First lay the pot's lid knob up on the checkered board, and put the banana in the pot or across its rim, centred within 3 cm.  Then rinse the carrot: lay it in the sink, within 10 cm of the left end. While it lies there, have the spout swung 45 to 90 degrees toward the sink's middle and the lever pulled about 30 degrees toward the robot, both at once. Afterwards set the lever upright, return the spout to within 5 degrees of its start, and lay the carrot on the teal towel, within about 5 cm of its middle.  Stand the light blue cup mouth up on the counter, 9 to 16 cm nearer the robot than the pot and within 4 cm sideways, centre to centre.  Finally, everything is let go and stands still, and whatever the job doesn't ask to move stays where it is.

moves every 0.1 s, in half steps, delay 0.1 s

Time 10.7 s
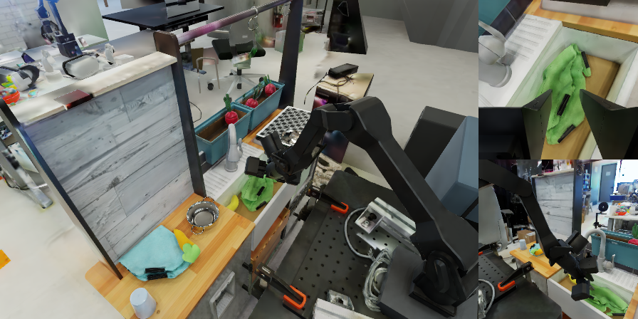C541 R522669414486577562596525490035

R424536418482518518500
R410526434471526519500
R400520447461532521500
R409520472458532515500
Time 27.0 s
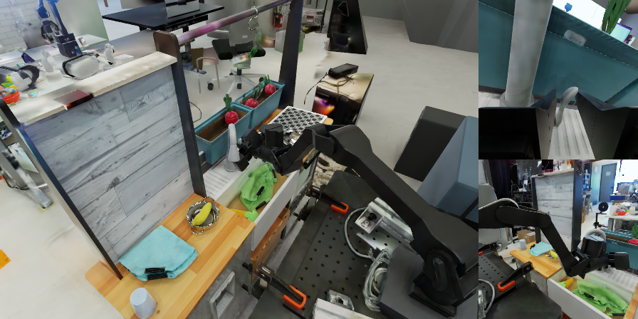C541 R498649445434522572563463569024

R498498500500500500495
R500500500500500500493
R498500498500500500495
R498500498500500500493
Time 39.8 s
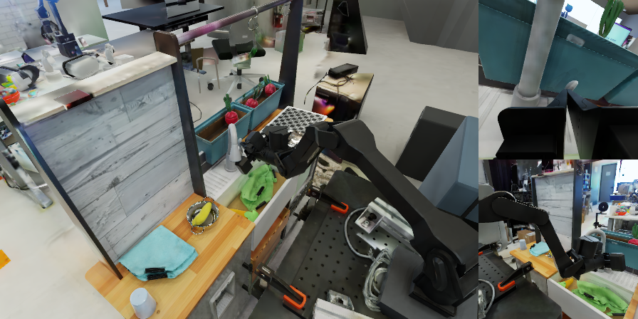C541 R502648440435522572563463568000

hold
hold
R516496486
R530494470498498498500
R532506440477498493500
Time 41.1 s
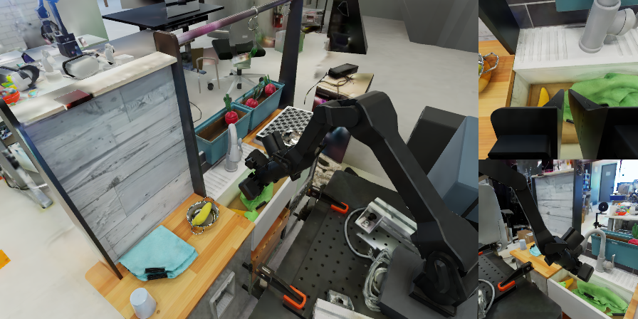C541 R506666398447580529561512578014

R483566445448496483519
R489552476465496490522
R495540493480496496500
R498520502494498499500
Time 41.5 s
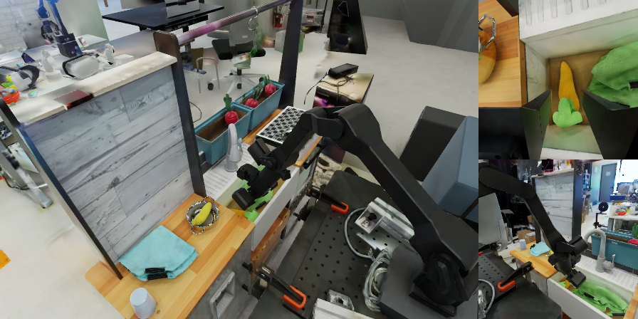C541 R504676391454589506561527574041

R500506500
hold
hold
hold
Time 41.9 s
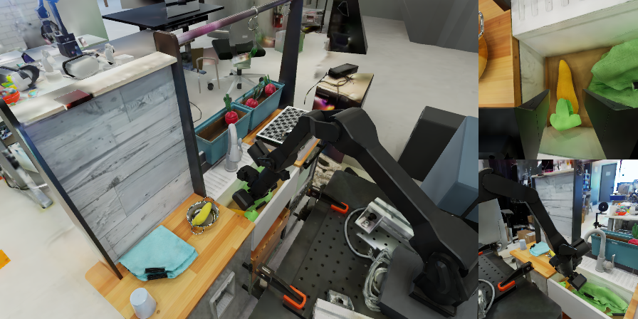C541 R504677391454589505561527574041

R500510502493494495500
R500526500485488490500
R493542493480482485500
R489556489476482485500
R489550489485488490500
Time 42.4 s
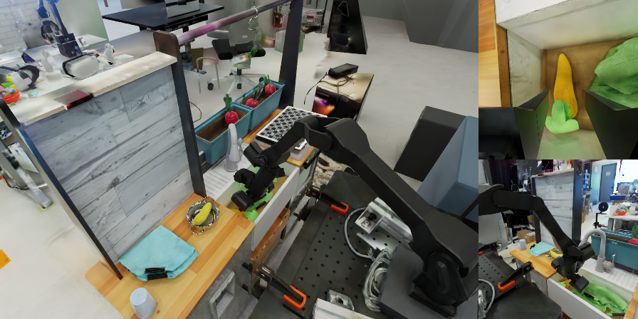C541 R503685391462592489556532577041

R495538493494496497500
R498520498498500500495
R498504502500500500495
R498498502500500500493
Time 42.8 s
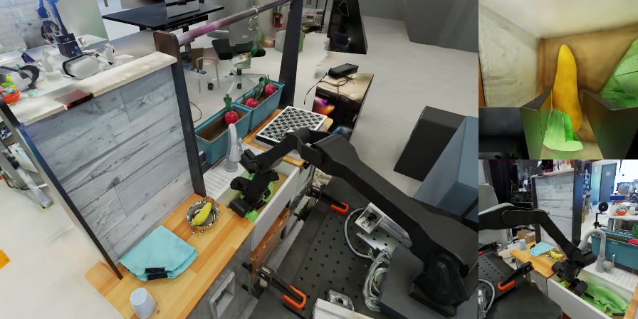C541 R503690389464592485554533577034

R500500500500500500493
R500500502500500500493
R500500498500500500493
R500500500500500500495
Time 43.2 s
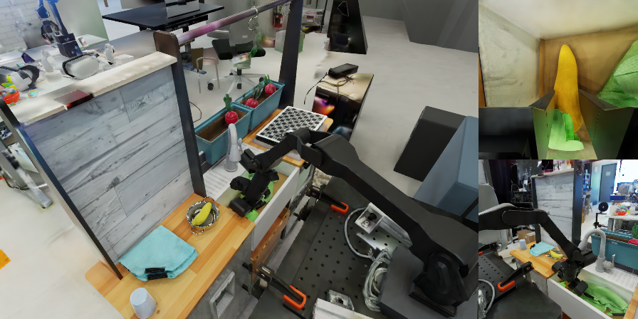C541 R503690390464592485554533577023

R500500500500500500493
R498498502500500500495
R500500500500500500495
R502500500500500500507
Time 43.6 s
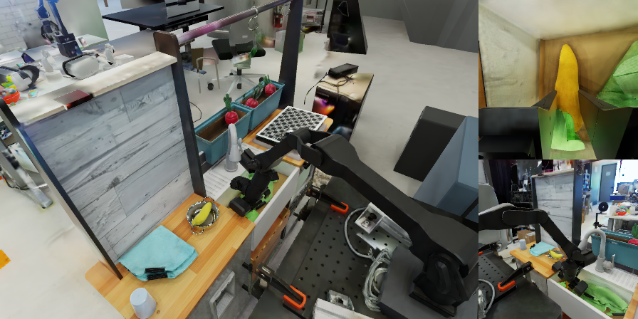C541 R503690390464592485554533577022

hold
hold
hold
R502480502504504502500
R501460506507508505500
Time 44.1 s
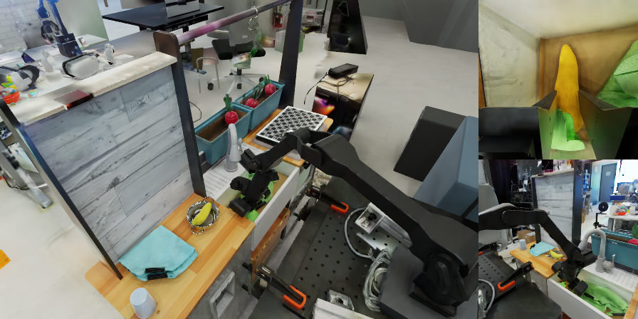C541 R503689389464592486555533577022

R506442513519516512500
R508432517526522519500
R507418507531524524500
R503406492531522524500
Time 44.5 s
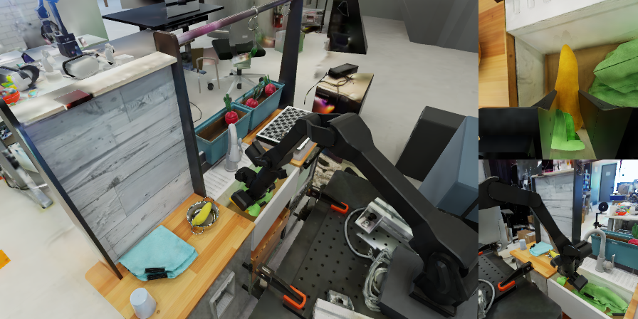C541 R504675392452588506562528574022

R483410462524512515500
R466422433515504508500
R443438422508496503500
R431450425504492499500
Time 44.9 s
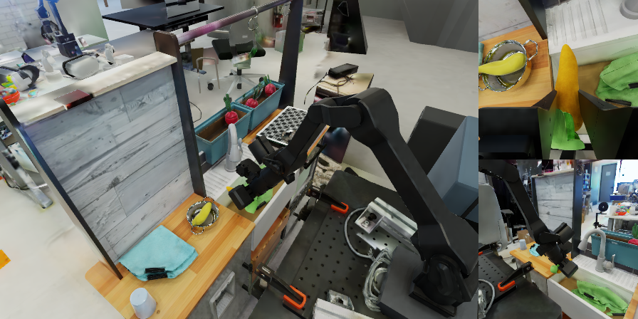C541 R498659381446582519563523574022

R423456426501488496500
R423460424501486496500
R419472425499486494500
R415480427499488492500
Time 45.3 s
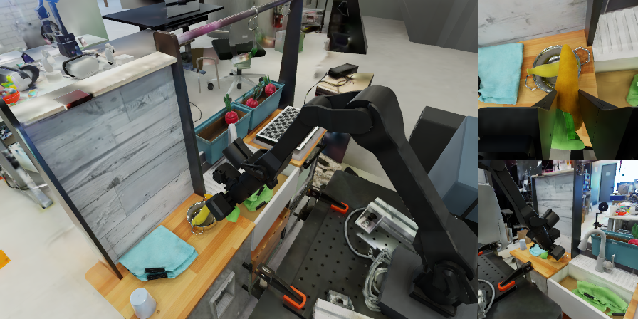C541 R482652367447584514556521580022

R413490426495486489500
R410500428493486489500
R410516432494486487500
R410522434494488487500
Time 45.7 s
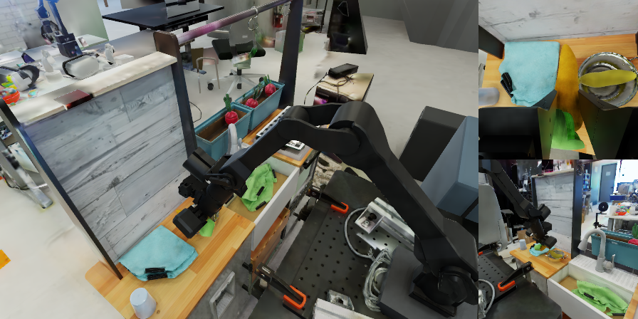C541 R464652352453588506550520584022

R417530439492488485500
R421530440490488485500
R435536457493492489500
R451542474499496496500
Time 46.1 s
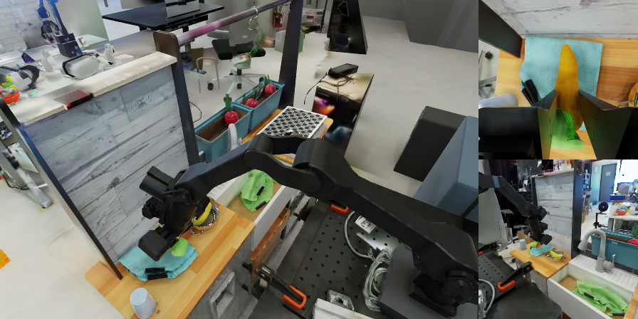C541 R449658341462592498545520587022

R471538490
R488534498
R496516501500500500522
R498506500500500500522
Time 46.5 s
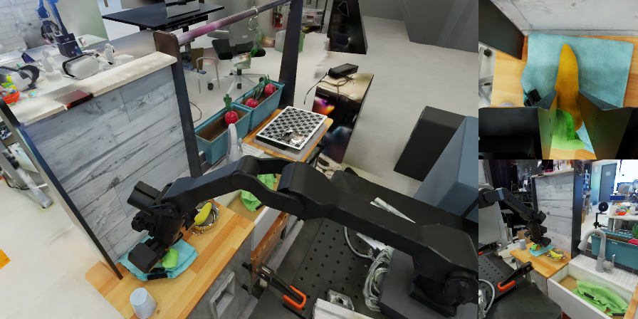C541 R445665340462593498544520587032

R498500500500500500511
hold
hold
hold
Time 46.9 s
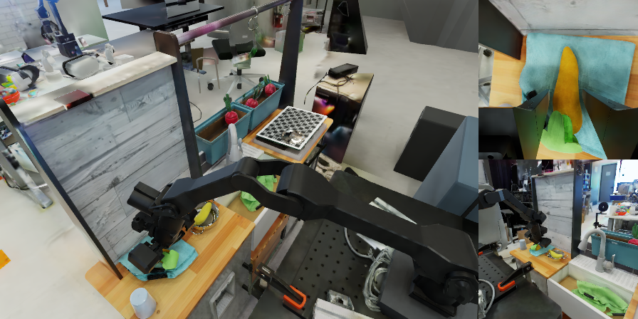C541 R445665340462593498544520587042

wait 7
R502476498
R506452501
R514432471511494511500
R521426444519486523500
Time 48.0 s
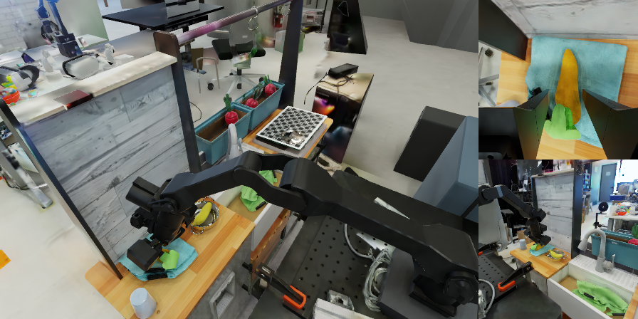C541 R446657339460592500543519588042

R522448408526480532507
R518470389528478536507
R514490387531478538512
R514504393532480536507
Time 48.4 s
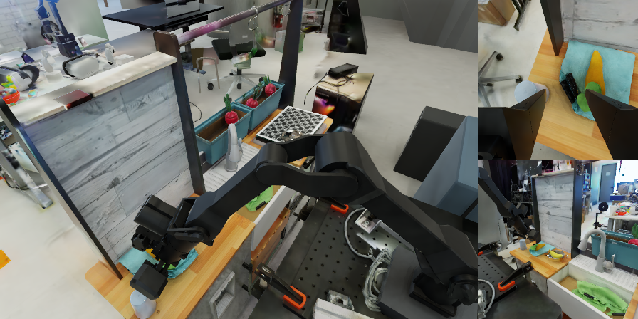C541 R450650318439579508525510596053

R506508424525486529508
R502510450518490520500
R501506480509494509500
R501504492
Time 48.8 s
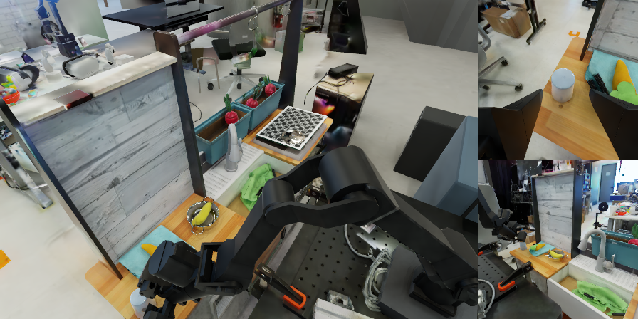C541 R451652307427567513516499599060

hold
hold
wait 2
R486516500
R471532504
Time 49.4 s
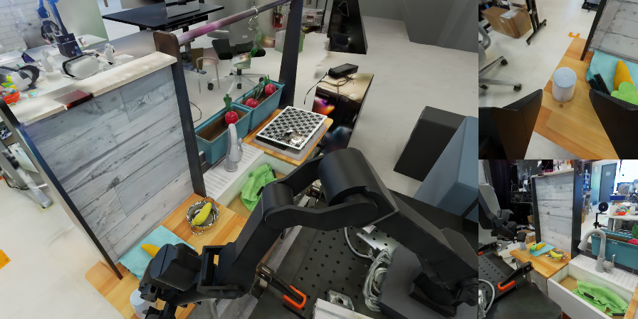C541 R450653307427567513517499599060

R463544505
R461548509
R465538508500500502495
R473526505500500500495
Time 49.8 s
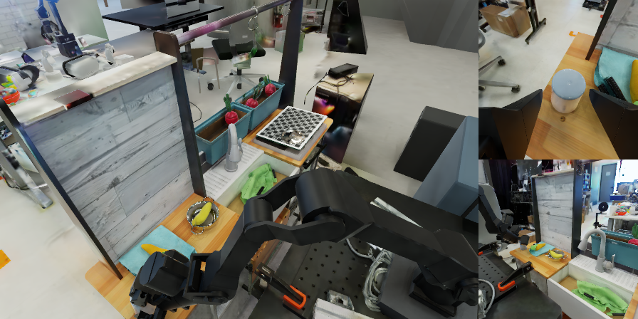C541 R443662308427567513517499599058

R485514504500502500495
R494502501500500500495
R500502500500500500495
R500500500500500500495
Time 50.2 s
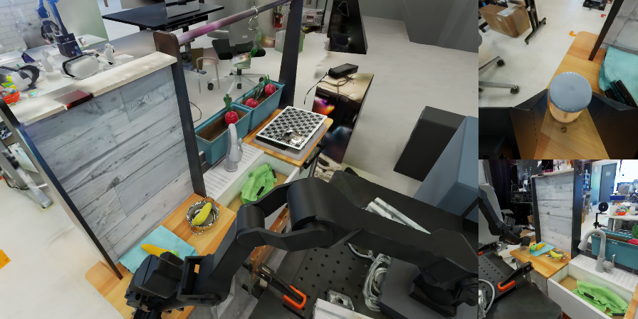C541 R441663309427567513517499599049

R500500502500500500495
R500500500500500500495
R500500502500500500495
R500500502500500500495
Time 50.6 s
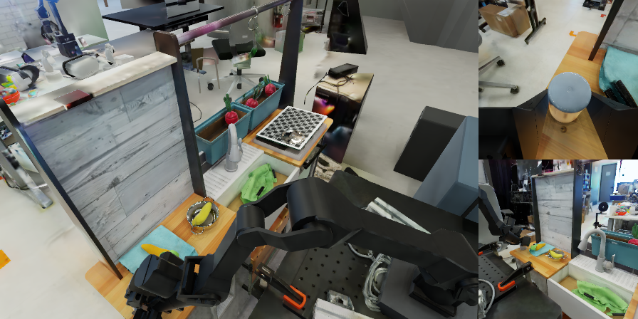C541 R441663309427567513517499599042

R500500500500500500495
R502500500500500500495
R500500500500500500495
R500500500500500500509
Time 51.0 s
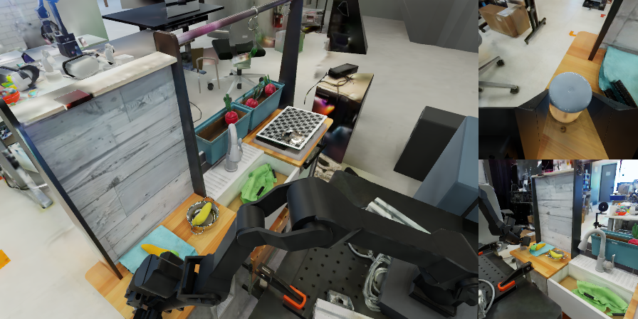C541 R441663309427567513517499599041

hold
hold
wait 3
R504478502
R509458507500500498500
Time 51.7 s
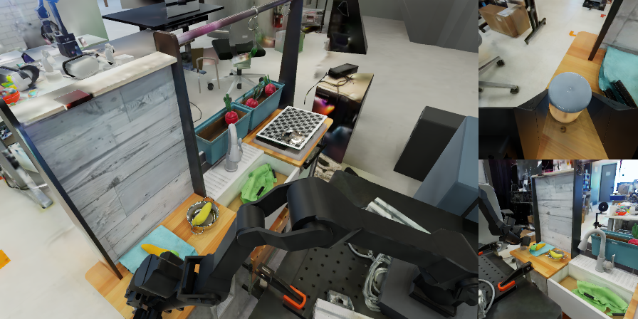C541 R441662309427567513517499599042

R539460527494506481500
R569470545488510466500
R589488564485512458500
R588496568483514458500
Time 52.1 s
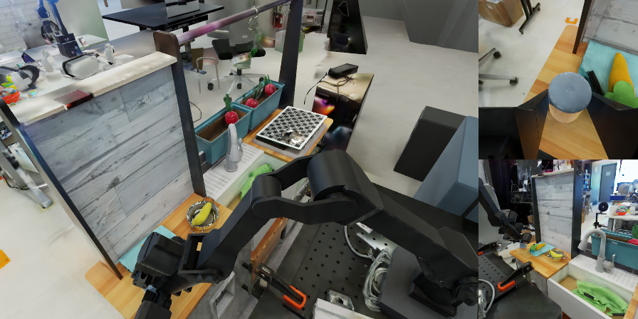C541 R453656317442580512522501597042

R589504576483514456500
R587504576485514456500
R585504577486514454500
R585506577486514452500
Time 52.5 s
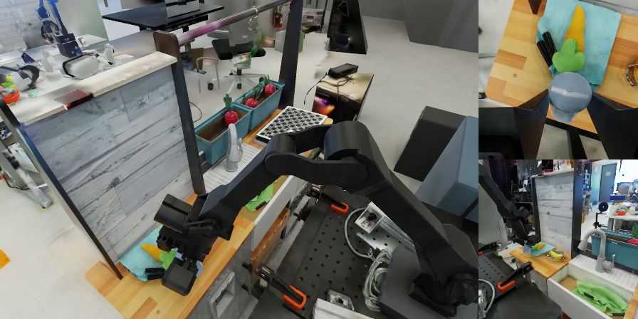C541 R471656332471595508533503594042

R583514577486514450500
R583522573484516450500
R558528550487512460500
R537532527490508468500
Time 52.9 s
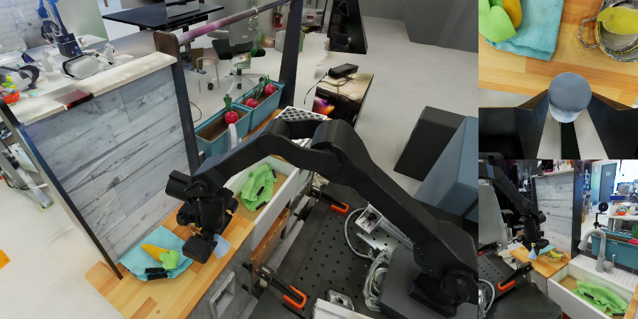C541 R486659346503600498543500590042

R509530511498504488500
R493520511504502502500
R482518512506500513500
R481518510506500515500
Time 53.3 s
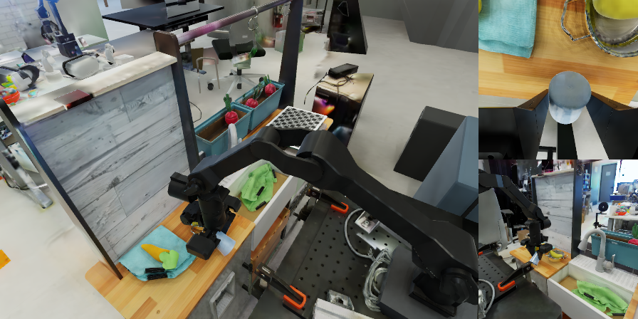C541 R485664348505600499544499590042

R481520508508500515500
R485522508508500513500
R494514503503500506514
R500506500500500502514
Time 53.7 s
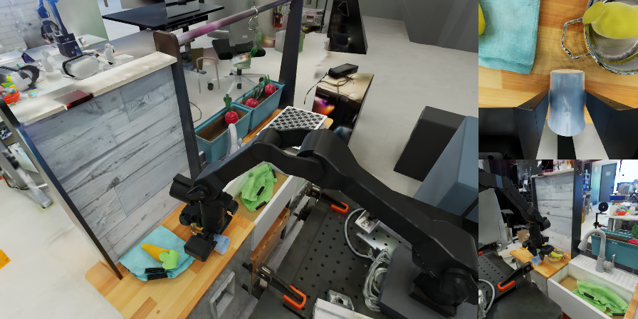C541 R482667350496600504544499590047

R502502498500500500508
hold
hold
hold
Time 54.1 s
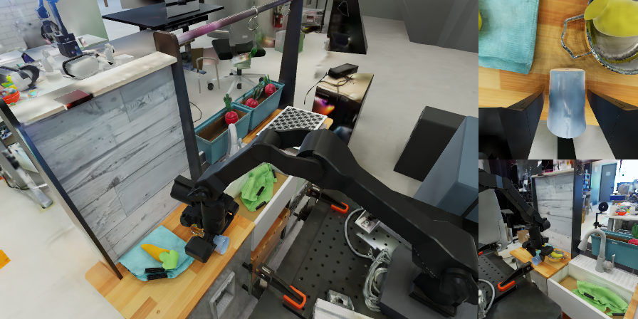C541 R483668349496600503544499590054

hold
R498500500505500511500
R498500500509500521500
R500504500518500535500
R500502502523500543500
R502502500528500552500
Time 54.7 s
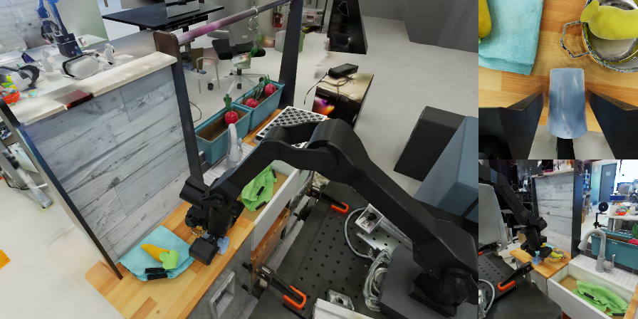C541 R482668350474596514545499589054

R500500500529500558500
R500498500526500552500
R502498500521500543500
R500500500516500530500
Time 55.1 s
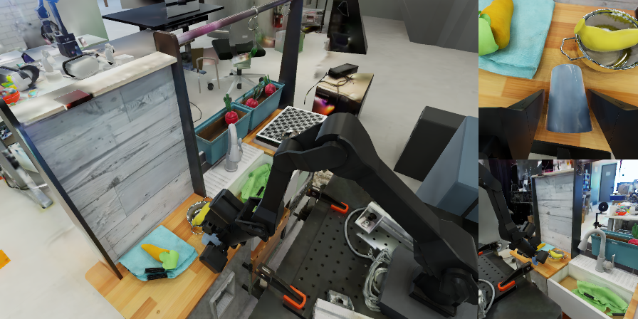C541 R481668350443577529545499589054

R502500498511500522500
R502500500505502511500
hold
hold
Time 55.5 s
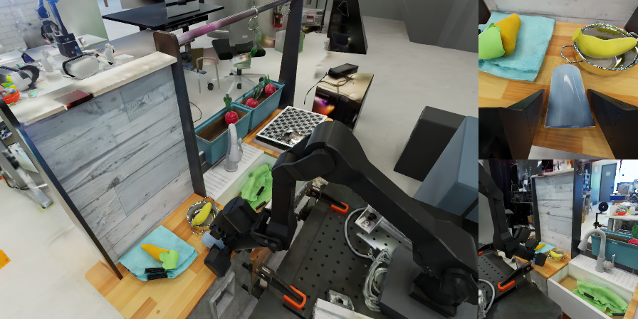C541 R481667350436569533545499589054

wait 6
R500500500500500500495
R498500498500498500495
R500500500500500500495
R500500500500500500495
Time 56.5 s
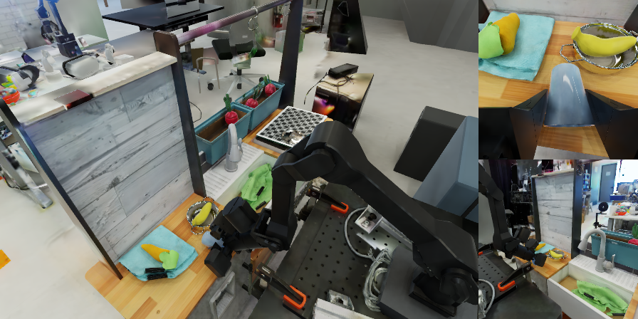C541 R482668350436569533546499589050

R500500500500500500495
R500500500500500500495
R498498500500500500495
R500500500500500500495
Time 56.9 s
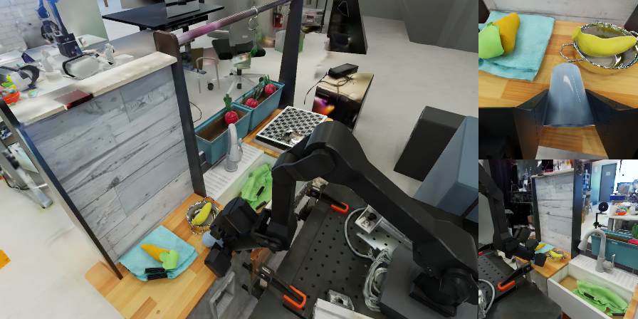C541 R482668350436569533545499589042

R504480499496504501508
R510464497492508503500
R512464502470530512500
R511474505451550522500
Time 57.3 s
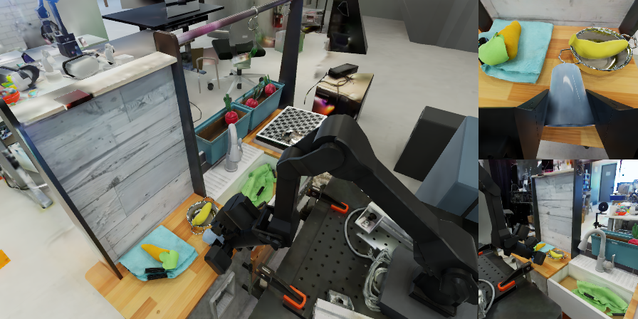C541 R483662350437570533553507585042

R511478505436564528500
R511476507432568530500
R511478507432570530500
R511482509434570530500
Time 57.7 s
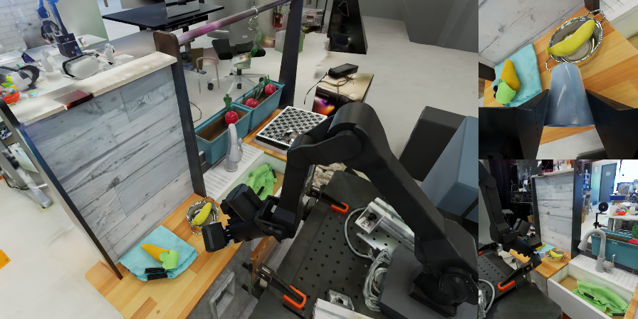C541 R485658351439572532578549538042

R511488511434572530500
R511492511434570530500
R510496513434572528500
R508496513432572528500
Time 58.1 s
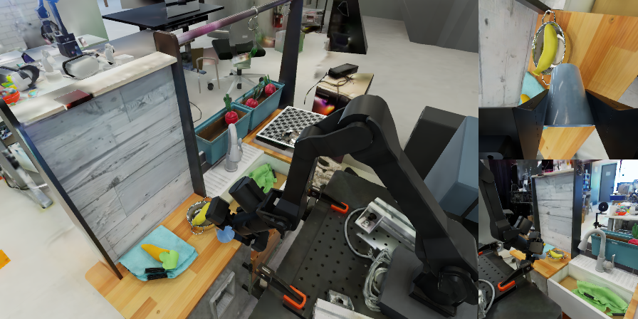C541 R487657353440574530569567472042

R508498513434572528500
R506500513436572528500
R509506511436574528500
R509508509436574528500
